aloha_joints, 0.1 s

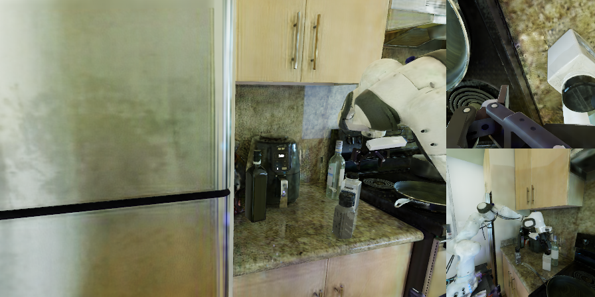R joints 42 35 -80 -112 36 130 -29, 553 -335 210, 13 -23 -96, 44 89 -15, 88. Camera -167 661 530, 91 -36 -22, -37 -93 0
[0.731, 0.603, -1.399, -1.961, 0.635, 2.270, -0.508, 1.00]

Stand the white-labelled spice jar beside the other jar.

[0.781, 0.555, -1.415, -1.984, 0.684, 2.314, -0.485, 1.00]
